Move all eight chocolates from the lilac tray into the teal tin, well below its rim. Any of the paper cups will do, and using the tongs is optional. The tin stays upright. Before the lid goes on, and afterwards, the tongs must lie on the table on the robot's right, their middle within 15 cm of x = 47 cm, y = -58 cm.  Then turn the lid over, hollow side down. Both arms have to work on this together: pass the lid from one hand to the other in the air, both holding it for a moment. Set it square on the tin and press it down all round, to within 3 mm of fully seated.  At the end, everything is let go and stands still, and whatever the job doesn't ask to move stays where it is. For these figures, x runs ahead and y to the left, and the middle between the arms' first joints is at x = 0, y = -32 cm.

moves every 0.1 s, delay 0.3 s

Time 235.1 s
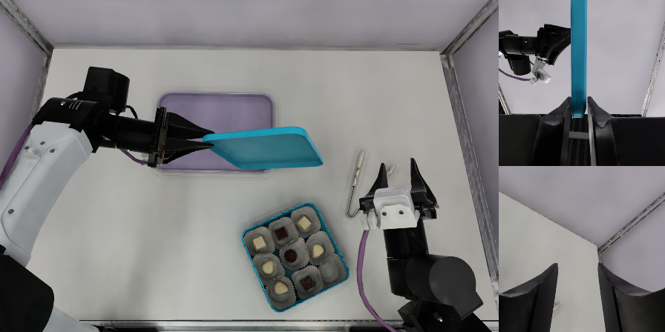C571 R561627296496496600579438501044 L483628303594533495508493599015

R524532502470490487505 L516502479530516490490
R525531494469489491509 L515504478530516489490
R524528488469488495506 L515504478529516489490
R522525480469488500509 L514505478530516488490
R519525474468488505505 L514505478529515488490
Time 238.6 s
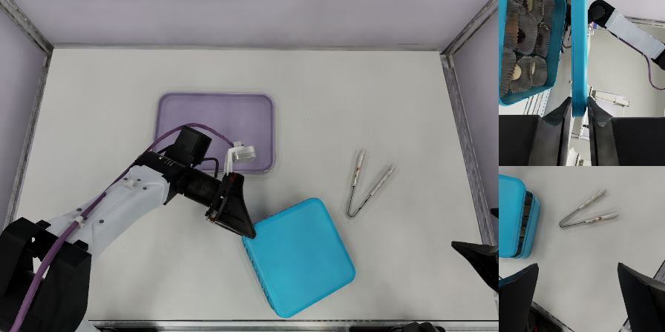C571 R585625268452557566582502557086 L501655268590520462520402494015

L500498501
L500498501
L500498502
L500498501
L500498501
L501498501
L501498501
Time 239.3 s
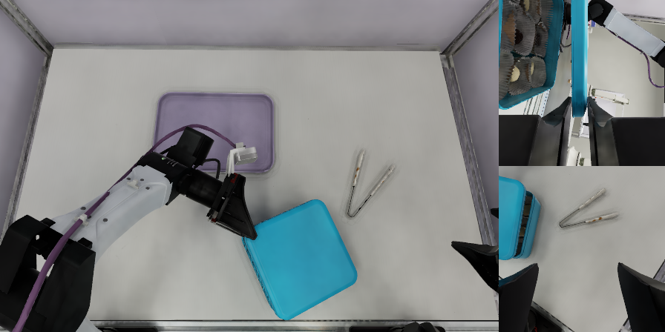C571 R585625268452557566582502557086 L501656268590519461518402494015

L501501502
L502504502500500499490
L502509503
L502514503
L502518503
L502519502500500498490
L502518501
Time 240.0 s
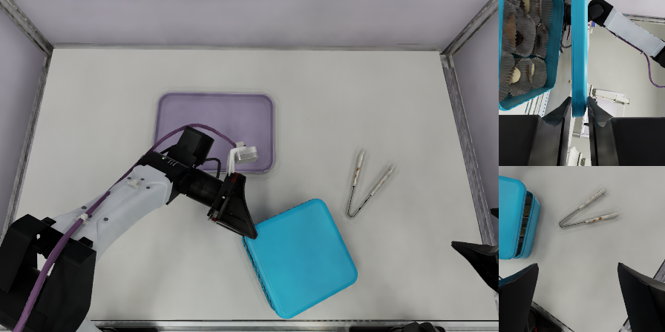C571 R585625268452557566582502557086 L501656268590519461518402493015

L501517499
L500514497
L499513496
L499513495497500500490
L498512495497500501490
